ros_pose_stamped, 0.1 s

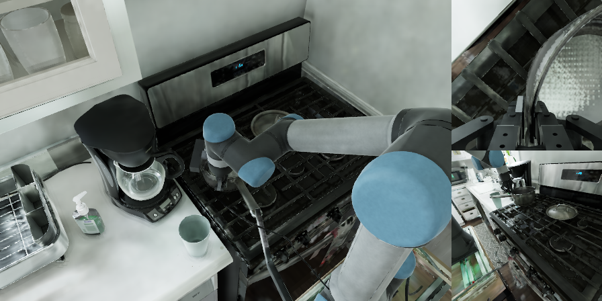R 450 158 129, 11 -12 -99, 71 -69 16, 5. Camera -59 516 991, 53 -38 -75, -58 -81 0
pose: {position: {x: 0.4501, y: 0.1582, z: 0.1293}, orientation: {x: 0.918, y: 0.387, z: 0.026, w: 0.077}}
gripper: {position: 0.0053}

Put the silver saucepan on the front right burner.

pose: {position: {x: 0.4523, y: 0.1585, z: 0.1342}, orientation: {x: 0.918, y: 0.387, z: 0.030, w: 0.078}}
gripper: {position: 0.0004}
